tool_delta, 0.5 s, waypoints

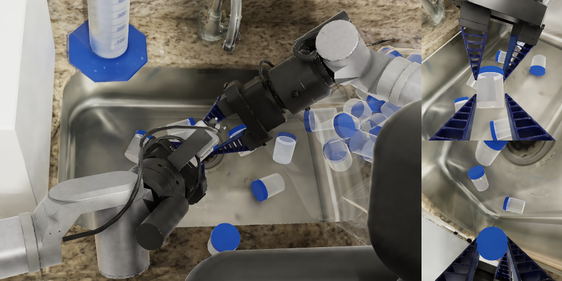R 129 793 397, -69 68 -23, 67 50 -55, 45. L 104 792 366, 43 61 66, 75 17 -64, 46. Camera 954, 15 88 44, 99 -17 0

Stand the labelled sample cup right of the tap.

R509490478503503486488 L502500455500500499517
